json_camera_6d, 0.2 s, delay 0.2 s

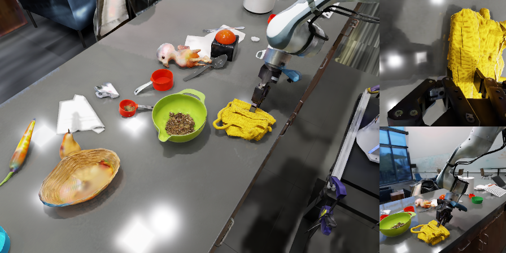R 241 -66 947, -30 88 35, -48 18 -86, 37. Camera 743, 0 -61 -80
{"arm": {"position": [0.241, -0.066, 0.947], "rotation": [0.823, 0.430, -0.372, -0.481, 0.179, -0.858], "gripper": 0.037}}

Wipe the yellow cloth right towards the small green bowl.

{"arm": {"position": [0.194, -0.026, 0.902], "rotation": [0.807, 0.469, -0.358, -0.482, 0.173, -0.859], "gripper": 0.000}}
